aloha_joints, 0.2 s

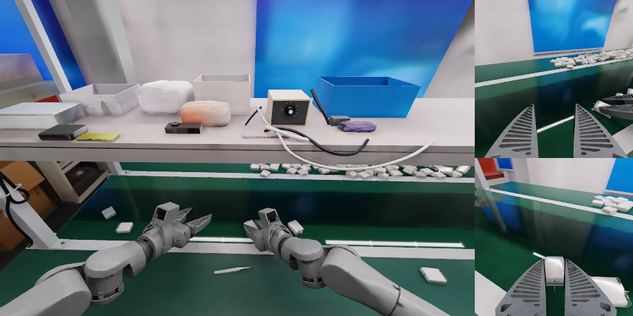R joints -47 -40 -40 -119 47 -34 -28, 543 -25 25, 74 34 -57, 42 -91 1, 37. L joints 77 62 9 -129 -52 14 14, 522 167 112, 82 -38 -42, -42 -91 0, 71. Base. Camera 50 24 658, 84 1 -54, 0 -100 -1
[1.345, 1.078, 0.157, -2.244, -0.901, 0.239, 0.239, 0.59, -0.821, -0.696, -0.705, -2.079, 0.817, -0.598, -0.496, 0.30, 0.000, 0.000, 0.000]

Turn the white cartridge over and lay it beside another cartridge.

[1.354, 1.082, 0.150, -2.244, -0.901, 0.234, 0.237, 0.60, -0.825, -0.695, -0.706, -2.071, 0.813, -0.589, -0.491, 0.26, 0.000, 0.000, 0.000]
